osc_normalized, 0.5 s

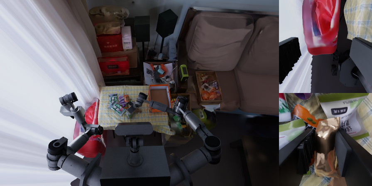R 469 28 25, 32 19 -93, 68 -73 8, 28. L 354 443 148, 2 0 -100, -2 -100 -1, 72. Camera -88 -15 1307, 48 -2 -88, -4 -100 0

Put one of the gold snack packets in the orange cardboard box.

[0.024, -0.068, 0.386, -0.005, 0.008, -0.031, 0.33, 0.000, 0.000, 0.000, 0.000, 0.000, 0.000, -0.99]
